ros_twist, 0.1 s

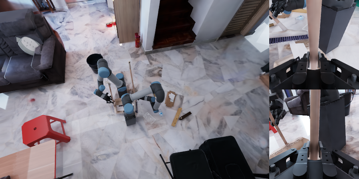R 167 22 244, -79 57 -24, 62 74 -27, 18. L -177 10 272, 67 -51 -54, -58 -81 3, 17. Camera -92 -812 1918, 14 49 -86, 96 -28 0

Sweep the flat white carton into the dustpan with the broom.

right_twist: {linear: {x: 0.016, y: -0.006, z: 0.010}, angular: {x: 0.00, y: 0.00, z: 0.00}}
right_gripper: {position: 0.000}
left_twist: {linear: {x: -0.018, y: 0.002, z: 0.007}, angular: {x: -0.01, y: -0.07, z: 0.00}}
left_gripper: {position: 0.000}
